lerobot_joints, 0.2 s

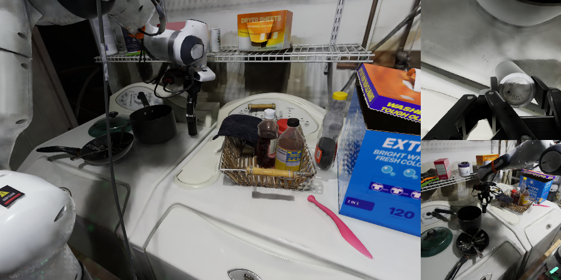R joints 10 25 -4 -98 13 120 66, 641 116 90, -8 16 -98, 90 43 0, 41. Camera -17 -358 452, 74 44 -51, 47 -88 -7
{"j1.pos": 10.4, "j2.pos": 25.3, "j3.pos": -3.9, "j4.pos": -97.8, "j5.pos": 12.6, "j6.pos": 119.8, "j7.pos": 65.9, "grip.pos": 48}

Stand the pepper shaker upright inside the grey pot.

{"j1.pos": 10.7, "j2.pos": 20.8, "j3.pos": -4.4, "j4.pos": -95.4, "j5.pos": 11.4, "j6.pos": 113.4, "j7.pos": 67.7, "grip.pos": 1}
